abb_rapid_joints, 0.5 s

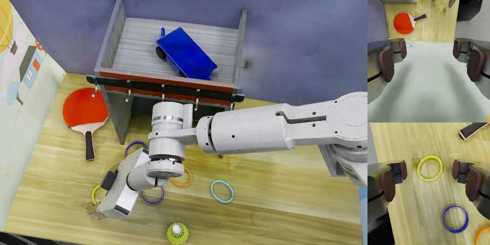R joints -19 110 148 63 -106 34 21, 337 217 57, 11 45 -89, 96 -27 -2, 101. L joints 143 -53 4 62 -111 -120 -122, 427 433 514, -1 -3 -100, -100 0 1, 102. Camera 61 -51 1092, 45 7 -89, 15 -99 0
T_ROB_R: MoveAbsJ [-19.2,110.4,148.2,62.7,-106.3,33.6,20.7], vmax, fine, tool0;
T_ROB_R: g_MoveTo 101.0;
T_ROB_L: MoveAbsJ [142.6,-53.3,3.6,62.5,-111.1,-120.1,-122.4], vmax, fine, tool0;
T_ROB_L: g_MoveTo 102.0;

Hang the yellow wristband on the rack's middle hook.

T_ROB_R: MoveAbsJ [-22.3,111.3,147.3,58.5,-105.8,32.3,17.8], vmax, fine, tool0;
T_ROB_R: g_MoveTo 100.7;
